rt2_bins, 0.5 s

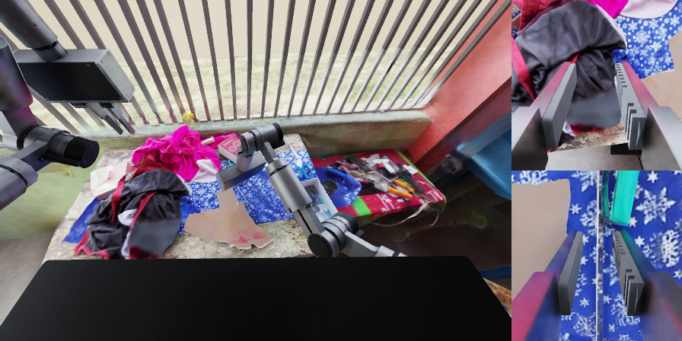R 531 70 33, 24 17 -96, 55 -84 -1, 18. L 501 331 337, 15 0 -99, 0 -100 0, 23. Base. Head 0 52. Camera 145 0 611, 62 0 -78, -1 -100 0

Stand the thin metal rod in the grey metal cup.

0 128 127 121 128 128 128 211 128 128 128 128 128 128 194 128 128 128 128 128
